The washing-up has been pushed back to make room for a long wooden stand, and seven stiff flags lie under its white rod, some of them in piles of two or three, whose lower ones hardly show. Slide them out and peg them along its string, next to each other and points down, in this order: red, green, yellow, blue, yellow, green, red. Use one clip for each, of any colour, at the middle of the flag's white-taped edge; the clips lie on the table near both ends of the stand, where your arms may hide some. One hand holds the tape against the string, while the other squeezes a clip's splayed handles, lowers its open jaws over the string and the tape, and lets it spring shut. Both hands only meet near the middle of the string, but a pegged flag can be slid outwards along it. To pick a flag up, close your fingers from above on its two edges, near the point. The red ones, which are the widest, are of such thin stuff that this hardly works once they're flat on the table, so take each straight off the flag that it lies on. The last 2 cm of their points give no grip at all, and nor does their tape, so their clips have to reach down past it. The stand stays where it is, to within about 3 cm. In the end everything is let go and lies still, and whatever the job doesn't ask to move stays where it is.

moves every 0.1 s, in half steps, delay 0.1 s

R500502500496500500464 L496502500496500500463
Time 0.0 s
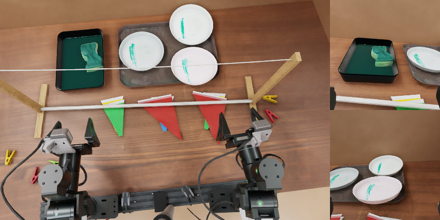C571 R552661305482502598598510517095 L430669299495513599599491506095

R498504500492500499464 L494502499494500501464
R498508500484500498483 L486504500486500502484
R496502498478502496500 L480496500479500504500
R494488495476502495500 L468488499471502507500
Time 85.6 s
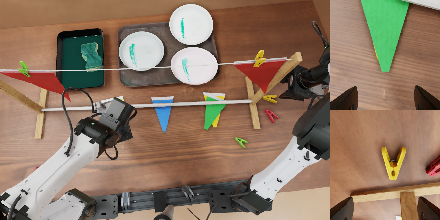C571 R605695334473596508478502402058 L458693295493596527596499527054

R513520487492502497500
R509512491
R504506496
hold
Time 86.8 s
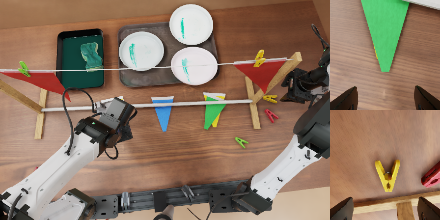C571 R607699332475597505477499403058 L458694295493596526596500527054

R500562500506490519500 L496540516473502491500
R492554501506492517500 L496552522465504488500
R488536503507492513500 L500552520465506486500
R485512508507494507500 L502540514475506487500
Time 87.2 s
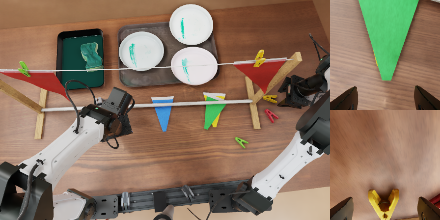C571 R608709331469595503479497402058 L457701299495599511596502528054

R489504509508496505500 L503532506483506488500
R489504509506496505500 L504528504489506491500
R487502507504498504500 L500526504491504493500
R487502509504498504500 L500524504495502493500
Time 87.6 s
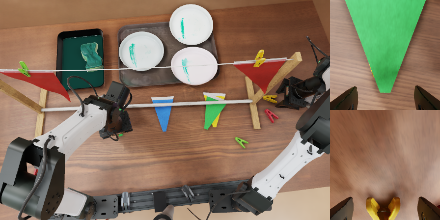C571 R608711331469595504480498402058 L457706299499600500596501527054

R487504507504498504500 L499520506
R489506507504498504500 L500518504
R489504507503498506500 L498520500
R489500507503498506500 L496522496
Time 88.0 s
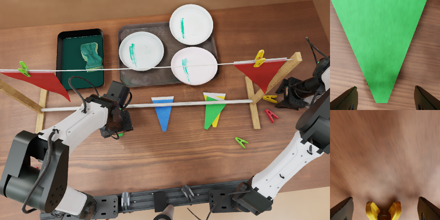C571 R608712331469595504480498402058 L458709301501600500596500526054

R489496507504498504500 L495522493
R489496507504498504500 L493524489
R489496507504498504500 L491520487
R491496505 L490518483
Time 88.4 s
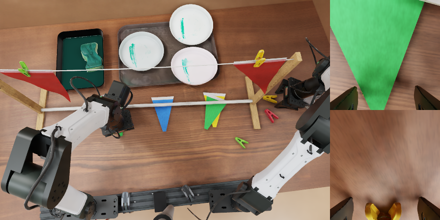C571 R608712331468595505480498402058 L458711302501600501596499526054

R493498505 L490516481
R496498504 L490516481
L490516481
L490516481
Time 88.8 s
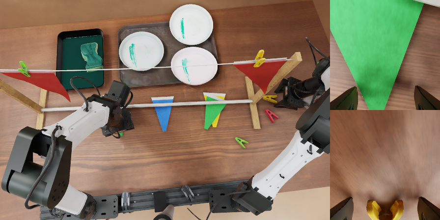C571 R607712332467594506480499402058 L458711302501600501596499526054

L492512485
L497508492
L499504494
L497504494
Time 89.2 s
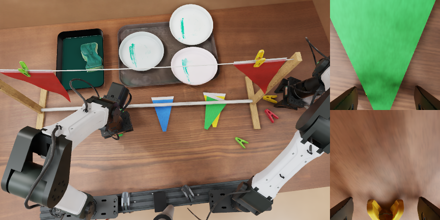C571 R607712332466594506480499402058 L457712301501600499596499526054

L497506494
L499506494
L497504494
L499504494
L499504494
L499504494
L497504494
L497506494
R502500500500500500460 L499506494498502500460
R502498500500500500460 L497504494498502500460
R502500500500500500462 L503504494498502500481
R502500502500500498478 L503504494498500500486
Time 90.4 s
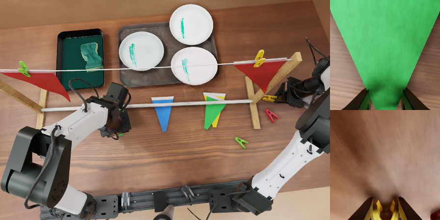C571 R607712332466594506480499402018 L457712301501600499597500526028

R502500502500500498487 L503504494498500500486
R502500500500500500487 L503504494498500500486
R502498500500500500487 L503504494
R502494498 L505498492
R502488498 L507492491
R504474498 L510490479
R504462498 L513488471
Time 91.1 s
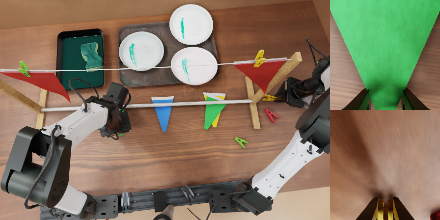C571 R607712331466594505480499402014 L457712301501600499597500526028

R506450503 L517488456
R509440507506500497490 L518486448
R511442509507500495490 L518486448
R511444511509500493490 L517484452
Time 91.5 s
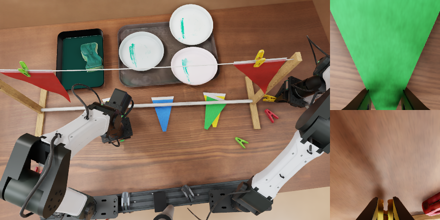C571 R606709330464593503481495402014 L458712294500600498597500524028

R511450509509500493490 L514484465504494498490
R509456507509500493490 L513484475504494498490
R509456509509500493490 L509484489504494498490
R509458509509500493490 L508484499506496499490
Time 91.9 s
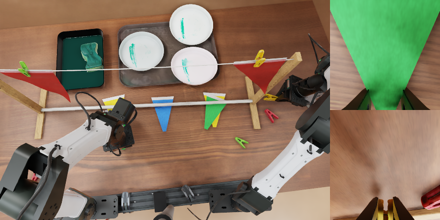C571 R606708330464593502481495402014 L460712288500600497597500524028

R511458509509500493490 L506484503506496499490
R509458509509500493490 L504484502506498499490
R509462509509500493490 L504484504506498499490
R508472505507500495490 L506484505506498499490
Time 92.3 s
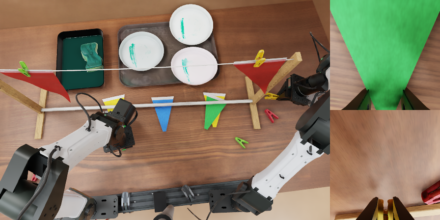C571 R606705331465594504481497402014 L460712287501600497597500525028

R504488500 L504486502
L502492502
R500506498 L500496502
R500506498
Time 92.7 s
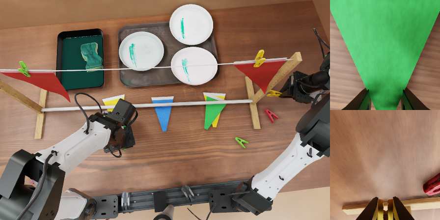C571 R607702332467594507481501402014 L461710287502600499597499526028

R500504498
R500504498
R500504498
R500504498
R500504498
R500504498
R500504498
R498494500502498500490 L498496500504502500490
R498482502506496499490 L496494500508502501490
R497450506517490496490 L488490495516504502490
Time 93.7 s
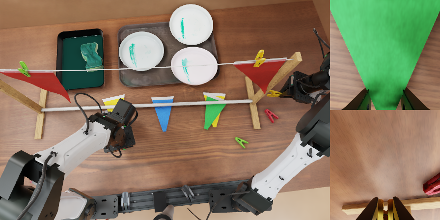C571 R607702332467594507481501402014 L461709287502600500597498526028

R497418512527484493490 L479488490521506506490
R498376518541476488490 L475484491529506507490
R497352524552468487490 L472482495533508510490
R503342528560464488490 L470480499533508512490
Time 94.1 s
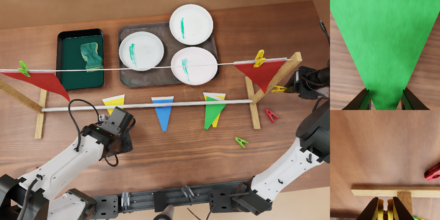C571 R607690334471594516490514401014 L459706285503599512597495523028

R510338533566462487490 L468480503533508512490
R509338531568462487490 L467480507535508512490
R503338528568460487490 L467478507535508512490
R489340527568456485490 L469476511535510514490
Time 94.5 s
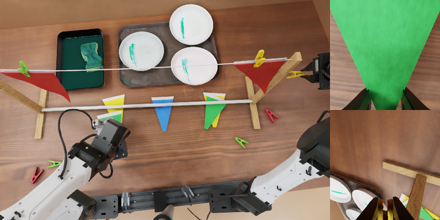C571 R610666338474588539509543410014 L456702285502595531598492518028

R481340524568456483490 L468474515535508514490
R464342520566454483490 L468472517537508514490
R454344517566452483490 L468470519537508514490
R434350513564450483490 L467466523536508516490
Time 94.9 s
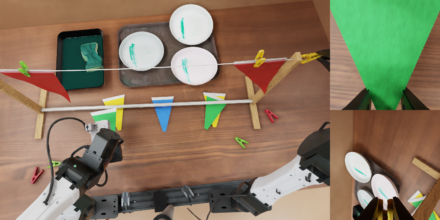C571 R609643342472575560530566431014 L452697287502586550599490513028

R421356508564448483490 L467464525538508518490
R397366503562444483490 L467462527538506518490
R379370503560442482490 L463460530538504518490
R353382502558438482490 L462458534538502520490
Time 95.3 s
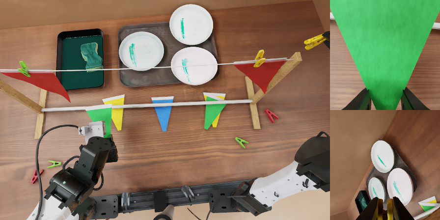C571 R599624343463560571550577461014 L450689291503572569599490506028

R343392501556436482490 L462458534536500520490
R332410492552434485490 L466460535534500522490
R326432487548434487490 L468462535530500521490
R325454481541436488490 L470470533526500521490
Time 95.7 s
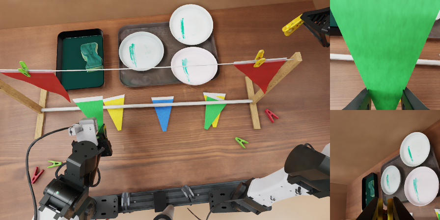C571 R575608344447545571565576501014 L446679298501552585600491504028

R324472475535436490490 L474476531522500518490
R326488471531438491490 L481482530518502518490
R328498469529440491490 L485486529514504516490
R331508466527442491490 L487494527510506515490
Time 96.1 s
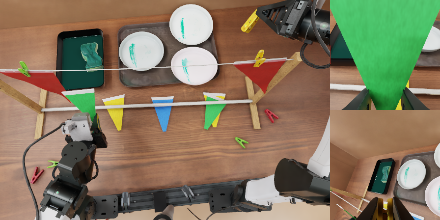C571 R546603341428537559565566538014 L442671304496535594600496506028

R333514464527442491490 L491498525508506515490
R337520464527446489490 L493498525509508513490
R339528465527448489490 L493500525507508513490
R343534467529452489490 L493502523507508513490
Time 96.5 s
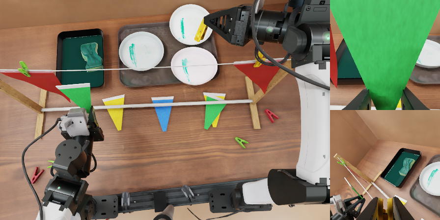C571 R517603336414534539551554567014 L439666309494524597600499506028

R344542469530454487490 L497504524507508511490
R344552475528458487490 L498506522507506511490
R341562483525458489490 L496508522507506511490
R342568489525462489490 L494508517505506511490
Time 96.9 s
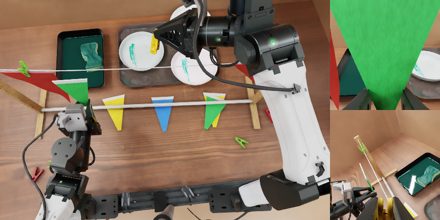C571 R490604328407532520532536588014 L438662313495515599600501505028

R340564487527462491490 L494510515503506510490
R349548484533464493490 L497512512501506508490
R355540478534466498490 L499512510499506506490
R377534483530472499490 L501516506497504506490
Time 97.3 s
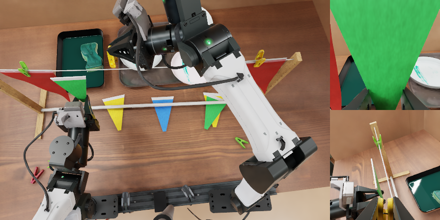C571 R464613324406535504513522597014 L437662315495510599600504504028

R397536485524476501490 L502516504497504506490
R426530494518484500490 L502516502495504506490
R446524498514488502490 L500516500496502504490
R466516500508492501490 L500514500496502504490
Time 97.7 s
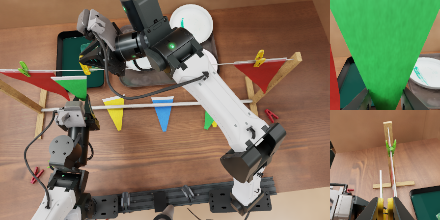C571 R449617320406535497500511599014 L437662316496510599600505503028

R478512502504496500490 L500516500496502504490
R482512502 L500512502
R484514502 L500510502
R484514502
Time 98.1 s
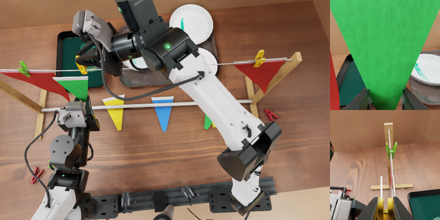C571 R448617321406534497499508600014 L437663316497512599600506503028

R484516500
R486516500
R490510501
R496504502
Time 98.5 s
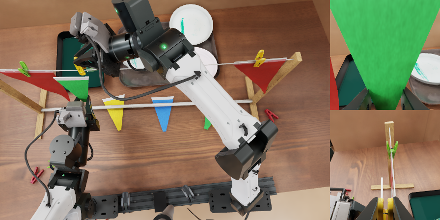C571 R446619321406535496498508600014 L437664316497512599600506502028

hold
R500496500
hold
hold
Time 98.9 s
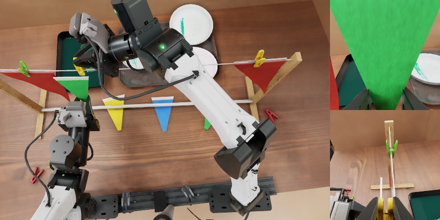C571 R446620321406535496498508600014 L437664316497512599600506502028

hold
R494498501 L499500508
R485498504502498502490 L498500518
R479502506 L498502522
R477508506 L500496522
R479510504 L502486522
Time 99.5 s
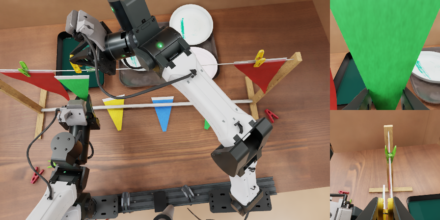C571 R443618322406533495497506600014 L436666318496514599600506503028

R484508502 L502480522
R485508504498500498490 L502474518506500501490
R485510506 L502468516508500501490
R487512507 L500464514508500501490
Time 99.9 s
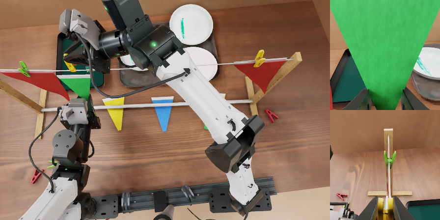C571 R440618322405532495496505600014 L436668319497516599600506502028

R492514503 L500466514508500499490
R496512502 L500466514508500499490
R500510500 L502466514508500499490
R500510500 L501474510506500501490
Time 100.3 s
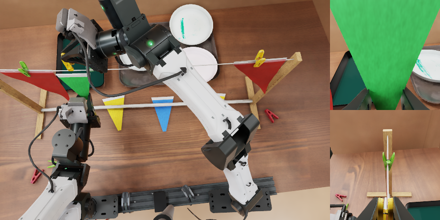C571 R439618323405532495496505600014 L436666320497514599600506503028

R500512500 L502488504
R500512500 L502496502
R500510500 L502496500
R500508502 L500496500
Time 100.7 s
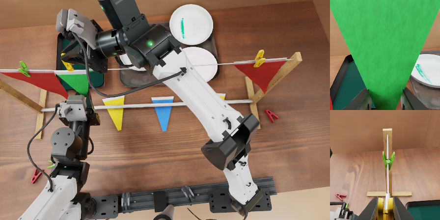C571 R439618323406533495496505600014 L436665321497512599600506503028

R500506502 L500496500
R500504502 L500496500
L500496500
L500496500
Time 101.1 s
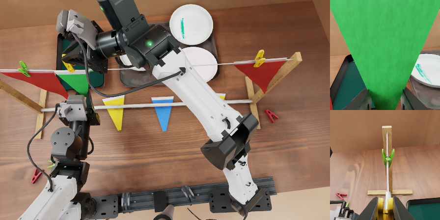C571 R439619323406534495497506600014 L436665321497512599600506503028

L500496500
hold
L500496500
R498502500 L500496500
R498506500
R496512500
R496516500
R496524498
R496524496
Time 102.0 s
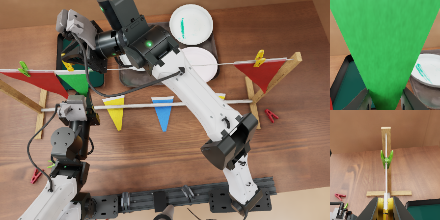C571 R438620323406533495497506600014 L436665321496513599600507503028

R497520494
R499516492
R499516492
R501512492
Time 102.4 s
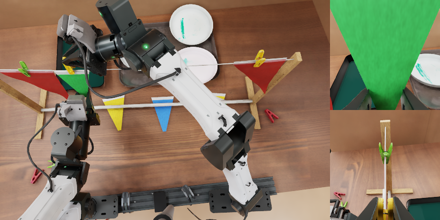C571 R437625324406534495497507600014 L436665321496513599600507503028

R503502490
R507498491
R509490491
R509486491
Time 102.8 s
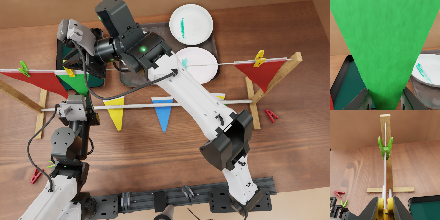C571 R436627324406535494497508600014 L436665321496513599600507503028

R509484491
R509484491
R509484493
R507482493
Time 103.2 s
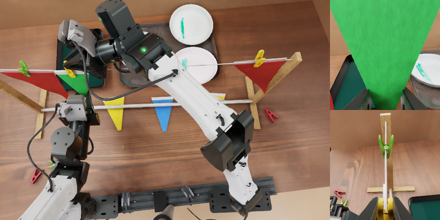C571 R436628323406535494497508600014 L436665321496513599600507503028

R505482494
R502486496
R500494498
hold
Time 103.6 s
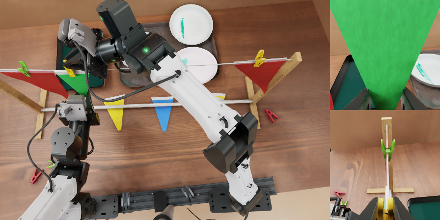C571 R437626323406534495497507600014 L436665321496513599600507503028

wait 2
R500506500
R500510500
R500510498
R500506498
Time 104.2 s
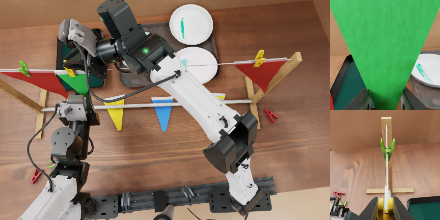C571 R437626323406534495497507600014 L436665321496513599600507503028

hold
hold
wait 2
R500498498500498502535
R502498498502498502535
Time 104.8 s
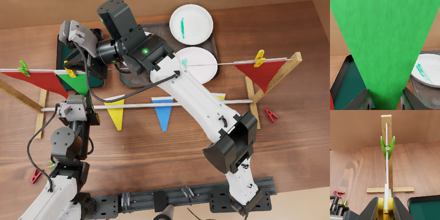C571 R437627323406534495497507600020 L436665321496512599600507503028

R502498498500498500523
R502498496
hold
R500496498
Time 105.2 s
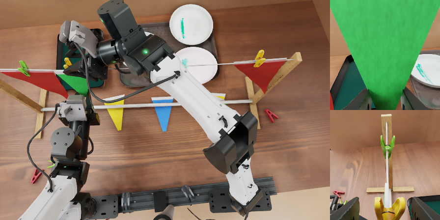C571 R437627323406534495497507600048 L436664321496512599600507503028

R502486498 L500500500500500498517
R504476500 L500500500500500498517
R506452503 L501500490500500498512
R505442507504500504500 L503524476492500499500
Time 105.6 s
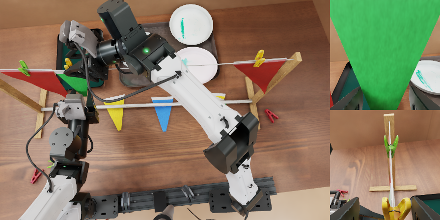C571 R438625321407535494497508600048 L436660321496508600600506503044

R512450505 L501534456488500499500
R518468504 L500542440486500498500
R526492501495506493506 L491554449481494492500
R533490495495510493506 L483564468475488485500
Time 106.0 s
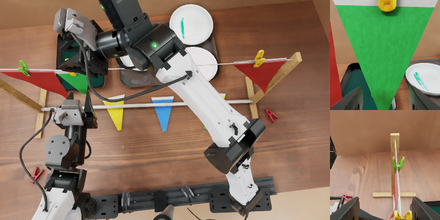C571 R441614318406533493495507600049 L437657315497506600600506502044

R547492491491522491500 L470576479465482474500
R560502488486534484500 L462572480463476468500
R565522491480544480500 L454550477468470462500
R567542495476550477500 L444540478470464459500
